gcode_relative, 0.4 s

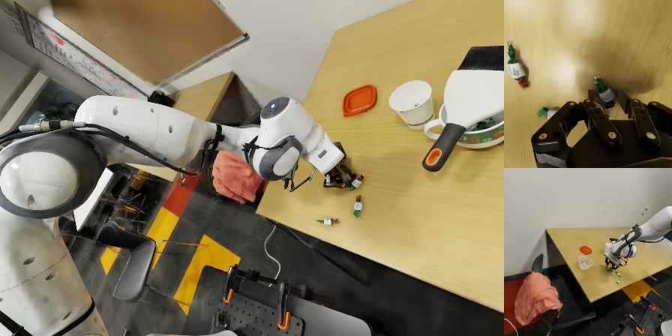R 533 -198 18, -1 1 -100, 100 -1 -1, 43. Camera 214 -519 636, 38 71 -59, 25 -69 -67

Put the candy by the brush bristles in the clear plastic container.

G91 G1 X0.0 Y0.5 Z3.6 A-0.1 B0.1 C-0.1 S0.0
